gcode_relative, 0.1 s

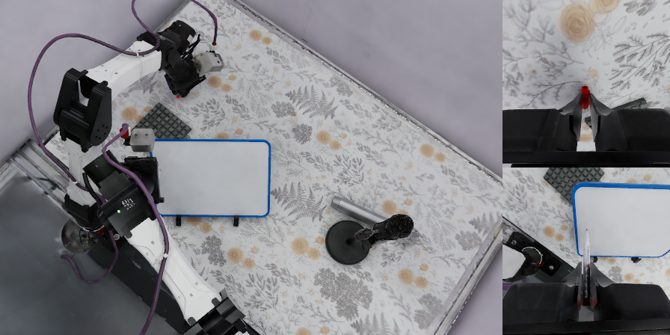R 153 186 189, 45 35 -82, 63 -77 2, 9. L 426 364 24, 25 -15 -96, -48 -88 2, 13. Camera 112 -133 1086, 23 18 -96, 63 -78 0

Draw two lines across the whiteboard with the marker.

T1 G91 G1 X0.0 Y0.3 Z0.2 A0.2 B-0.1 C-0.2 S0.0
T2 G91 G1 X0.0 Y-0.6 Z-1.4 A0.0 B0.0 C0.0 S0.0
